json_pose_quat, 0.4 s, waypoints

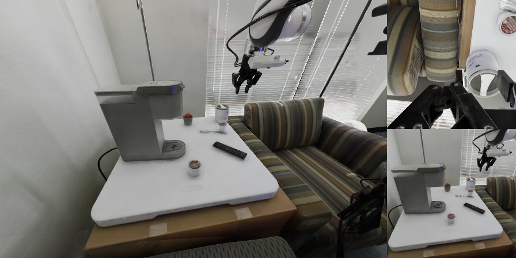R 706 -198 223, 21 -17 -96, 53 85 -3, 47. Camera 393 409 375, 65 -57 -50, -67 -75 -2
{"arm": {"position": [0.706, -0.198, 0.223], "rotation": [0.124, 0.270, 0.953, -0.051], "gripper": 0.047}}

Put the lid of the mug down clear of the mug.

{"arm": {"position": [0.822, -0.224, 0.183], "rotation": [0.176, 0.358, 0.914, -0.072], "gripper": 0.039}}
